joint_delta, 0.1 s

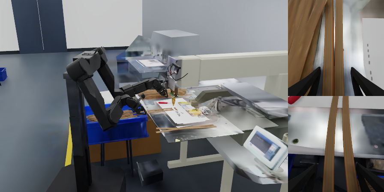R joints -31 12 80 -105 -21 -58 55, 378 54 7, 68 31 -66, 41 -91 0, 69. L joints 25 -8 19 81 -2 2 -68, 535 401 19, 59 25 -77, 40 -92 1, 55. Camera 559 -1705 776, -9 93 -34, 99 10 0

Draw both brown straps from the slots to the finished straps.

R499503502501503500500488 L494503499499500501498501
